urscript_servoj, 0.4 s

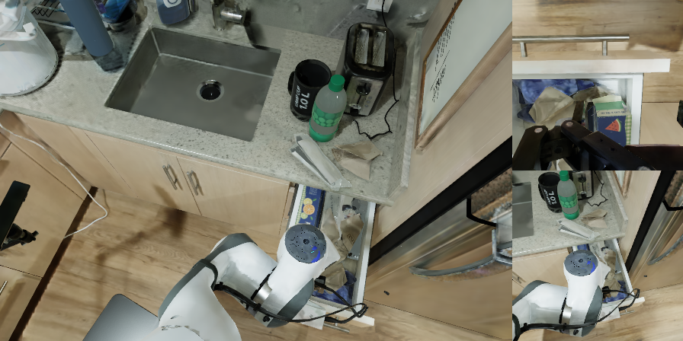R joints -10 -1 -8 -145 -6 143 -25, 430 -143 40, -3 -4 -100, -19 98 -4, 88. Camera 274 -125 942, 39 20 -90, 46 -89 0
servoj([-0.1716, -0.0125, -0.1376, -2.5285, -0.0978, 2.4965, -0.4361])
rq_move(0)

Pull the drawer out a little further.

servoj([-0.2559, 0.2695, -0.1478, -2.4244, 0.0624, 2.6859, -0.6781])
